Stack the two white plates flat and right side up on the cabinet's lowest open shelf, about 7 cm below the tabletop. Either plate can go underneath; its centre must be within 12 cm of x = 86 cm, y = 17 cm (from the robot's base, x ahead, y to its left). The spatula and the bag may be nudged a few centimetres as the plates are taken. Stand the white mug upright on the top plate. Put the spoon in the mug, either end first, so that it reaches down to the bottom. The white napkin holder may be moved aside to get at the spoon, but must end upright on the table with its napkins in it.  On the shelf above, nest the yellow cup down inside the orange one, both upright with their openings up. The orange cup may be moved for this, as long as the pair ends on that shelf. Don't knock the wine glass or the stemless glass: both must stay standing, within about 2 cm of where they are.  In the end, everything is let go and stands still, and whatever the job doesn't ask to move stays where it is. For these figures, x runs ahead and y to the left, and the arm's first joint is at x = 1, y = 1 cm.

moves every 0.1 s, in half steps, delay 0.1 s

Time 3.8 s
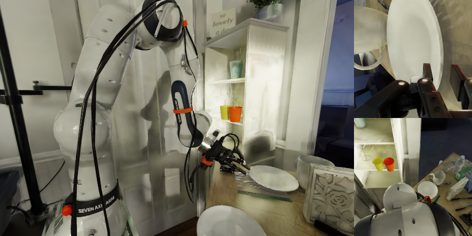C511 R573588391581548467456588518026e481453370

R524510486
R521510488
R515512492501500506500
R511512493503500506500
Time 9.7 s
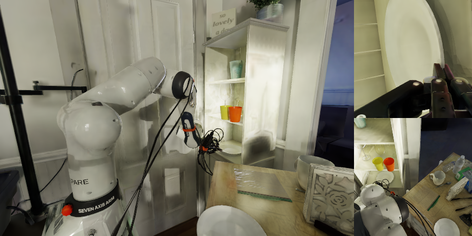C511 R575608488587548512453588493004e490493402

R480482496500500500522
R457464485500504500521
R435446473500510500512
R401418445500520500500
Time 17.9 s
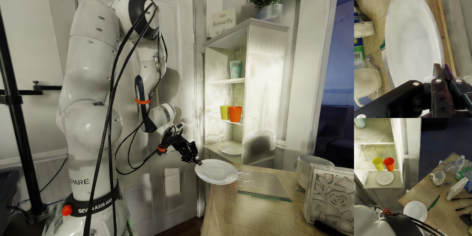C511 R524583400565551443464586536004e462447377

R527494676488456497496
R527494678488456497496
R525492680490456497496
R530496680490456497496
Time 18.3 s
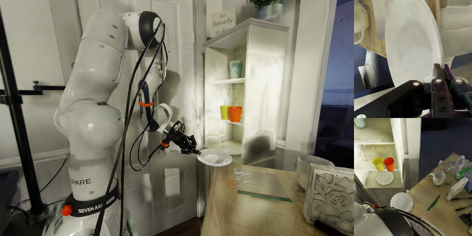C511 R527584427577550460457587526004e464452385

R535498679490456497496
R555510673492456497496
R574522665494456499496
R607536647494458501496
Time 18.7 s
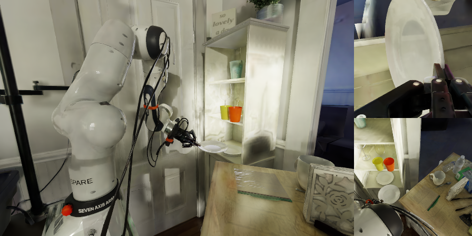C511 R534584457586548482454588513004e468460393

R631544627494462501496
R649550609494466501496
R658554600494468501496
R657554594496470502496
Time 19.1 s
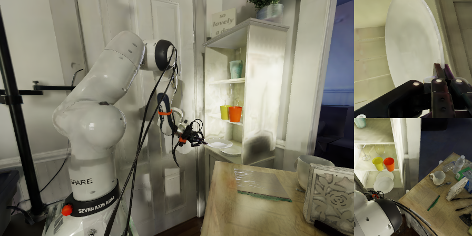C511 R550590473588547497453588503004e475469398

R653554593496470500496
R622554578498476500496
R594554563498482500496
R557550545498490500496
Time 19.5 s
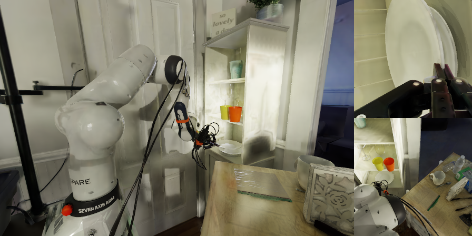C511 R570598483587548509453588495004e484481401

R533544532
R519524524
R514508518
R512492515
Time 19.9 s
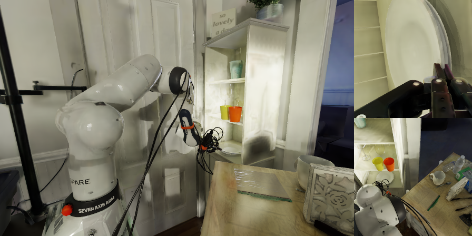C511 R574606487587548511453588493004e487490403

R509492509
R507494507
R506496505
R506496505
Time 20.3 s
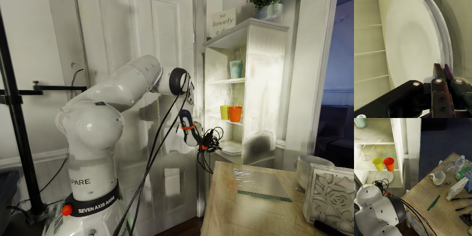C511 R575606487587547512453588493004e487491404

R504496502
R504498500
hold
hold
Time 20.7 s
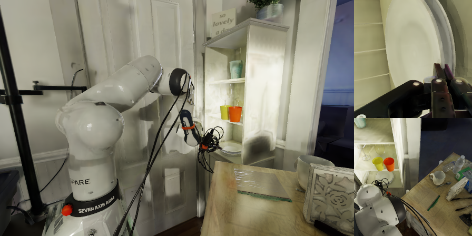C511 R575605488587547512454588493004e488491404

hold
hold
hold
hold
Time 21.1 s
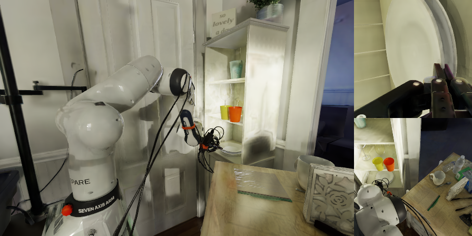C511 R576605488587547512453588493004e488491403

hold
hold
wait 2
R502494498500500504522
R504488498499500506522
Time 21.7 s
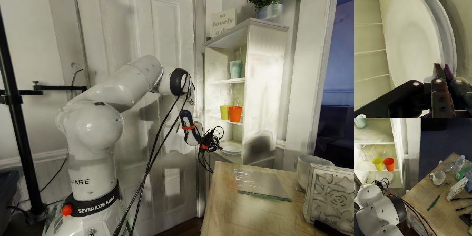C511 R576605488587548512453588493005e488491403

R504490498498500522521
R500496496496502538512
R495502493495502546500
R489504493495500548500
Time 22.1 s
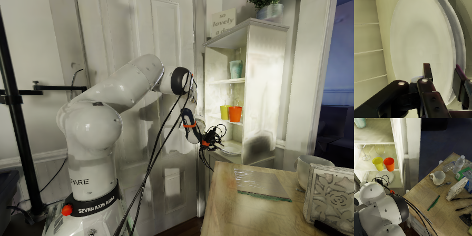C511 R577604489580559510442581492026e491489400

R469490489497500532500
R449476486500502518500
R414454460509516509500
R385436431515530506500
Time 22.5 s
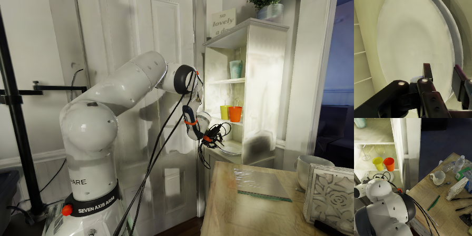C511 R574602489572569511432573492026e492485396

R364414397524546505509
R353396369526556503509
R352388349528564501512
R355384335530568501500
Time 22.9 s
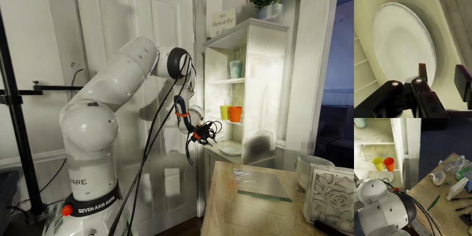C511 R559593482570571507429569514036e486472392

R391392321530572499506
R426402313530576499500
R483418307530578499500
R525434310530580499500
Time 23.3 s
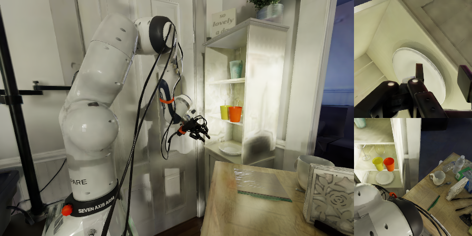C511 R545579464569572496437562546042e474455382

R559446311530580499500
R575456315530580501500
R576460325532578502500
R572462335534576504500
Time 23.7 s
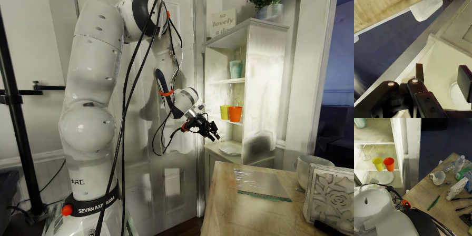C511 R555570439564574481461554575042e469447372

R568462342536576504500
R567464348536576502500
R567464350536576502500
R566466354536576502500
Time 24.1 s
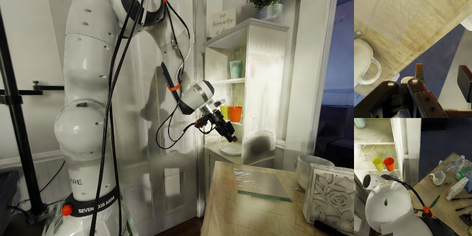C511 R571564413552580470495538592042e469444364

R569466363536576502500
R575468371536576502500
R574476395534576500500
R574486416530576499500
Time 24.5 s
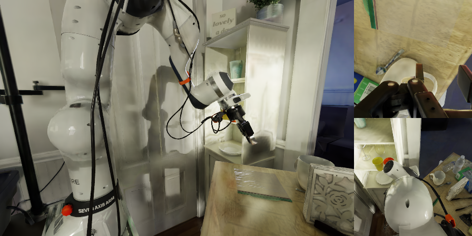C511 R583558392539586467529522593042e471444359

R572502450526578499500
R571518474522582500500
R573530494518584502500
R576536504518584502500
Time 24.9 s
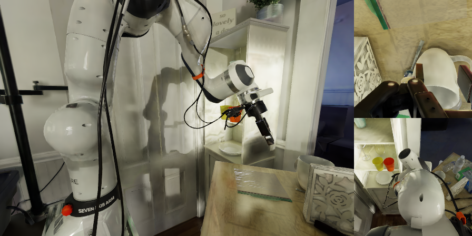C511 R594555385528590467562509578042e478447359

R580538507516584502500
R582536507516584504500
R582534507516584504500
R582532509516584502500
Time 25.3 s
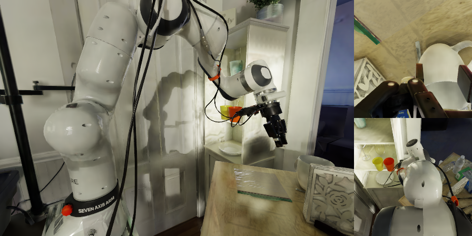C511 R605559385516594468587502550042e490457363

R581532511516584502500
R579532511516584504500
R571530512514574504500
R563528511512564503500
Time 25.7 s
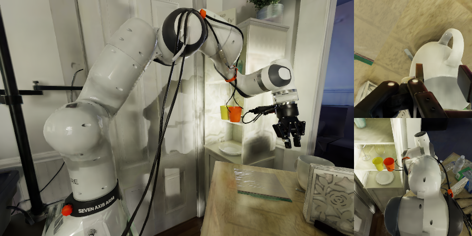C511 R616561386504596474599499514042e501469366

R541524511506544503500
R521518510502528504500
R505514511500518504500
R495508510500514504500
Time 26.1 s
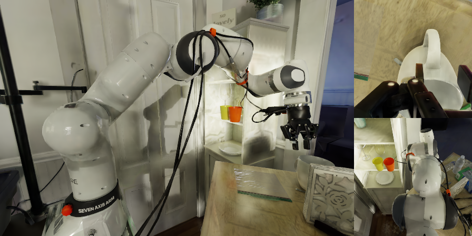C511 R623563386501597476600499500042e508479366

R491506509500512504500
R487506507500510504500
R489506505498508504500
R492506503498504502500
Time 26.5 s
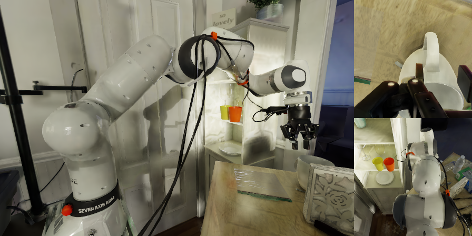C511 R622563387499597477600500496042e509481367

R496506502
hold
hold
hold
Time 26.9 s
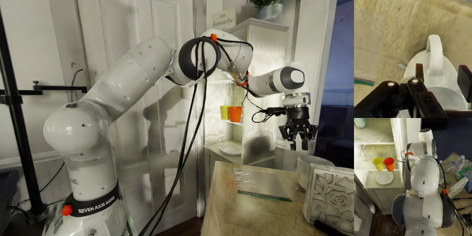C511 R622564387498597476600500495042e509482368

hold
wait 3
R500518496
R501534492
R501536490
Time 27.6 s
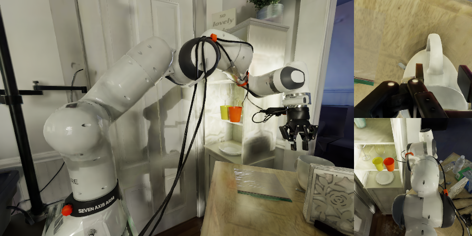C511 R621565387498597476600501494042e509482368

R505544489
R507544491
R507542491
R507538493
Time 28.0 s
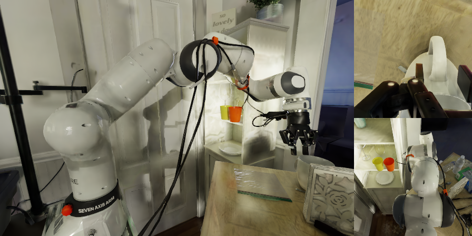C511 R621570385497597475600501494042e510483368

R507530493
R505526494
R505526494
R505526494
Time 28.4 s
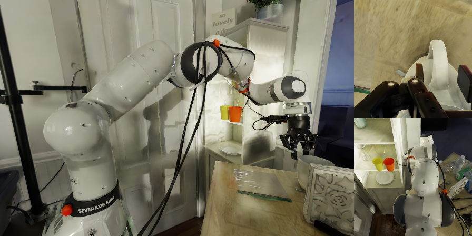C511 R622573385497597475600501494042e510484368

R505528492
R505524494
R505518494
R502512496
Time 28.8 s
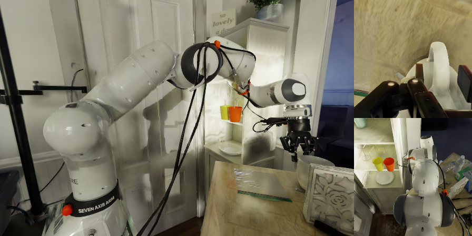C511 R622576384497597475600501494042e510485368

R502510498
R500506498
hold
hold
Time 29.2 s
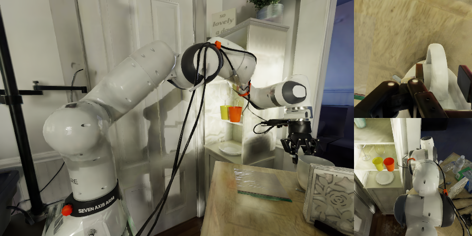C511 R623578383499597476600500495042e511485367

R496496502
R496494504
R496494504
R496496504
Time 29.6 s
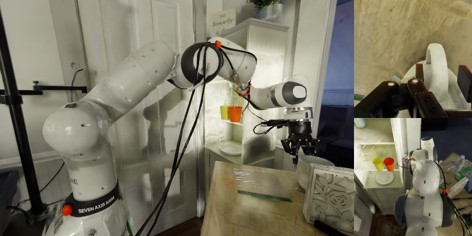C511 R623577383499597476600500495042e510485367

R496498502
hold
hold
hold
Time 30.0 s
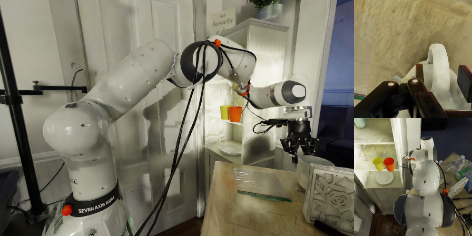C511 R622577384499597476600500495042e510484367

hold
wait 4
R502500500500498500460
R502500500500498500460
R502500500500498500461
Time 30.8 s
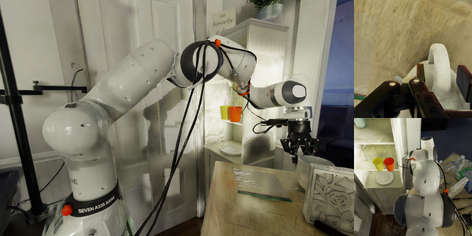C511 R622577384499597476600500495030e510484367

R502500500498498500471
R502500500498500500480
R502500500498500500482
R502500500498500500482
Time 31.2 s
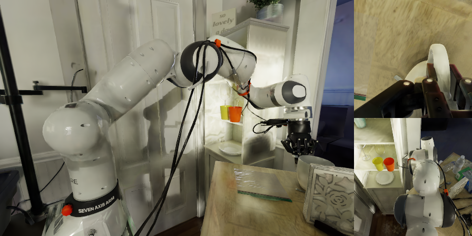C511 R622577384499597476600500495019e510484367

R502500500498500500482
R502478500498498500490
R500456500498496500490
R498454500498476500490
R494454499498460500490
R490462497496444498490
R485474492496436498490
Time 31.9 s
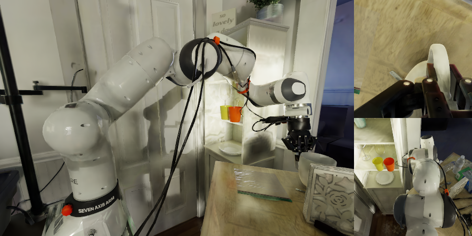C511 R623573385502597477599500511019e509481367

R479480490496432498490
R475482487496430500490
R473482485496428500490
R475480485496428498490
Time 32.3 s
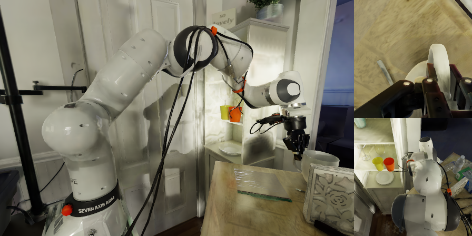C511 R622574386510597479591500541019e506475365

R475480485496430498490
R477478485496432498490
R479490486496446498490
R483502486496458498490
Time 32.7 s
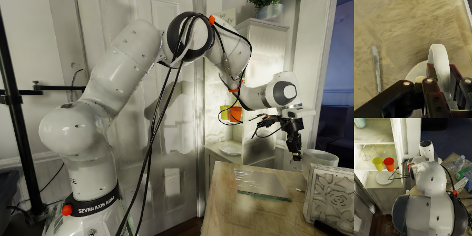C511 R620574386516597484572500570019e502469362

R489512487496474496490
R493520487496486496490
R497510490498492496490
R501498490
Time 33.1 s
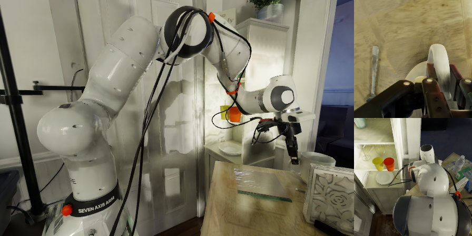C511 R618577386518597486562500579019e501467360

R501498488
R501498490
R501498490
R501498490
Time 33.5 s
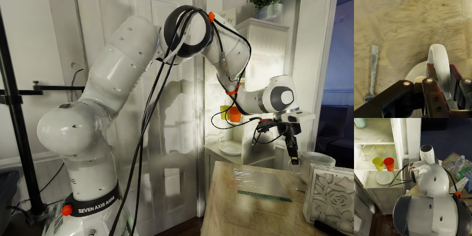C511 R618577386519597486561500579019e501467360

R501498490
R501498490
R501498492
R500498496
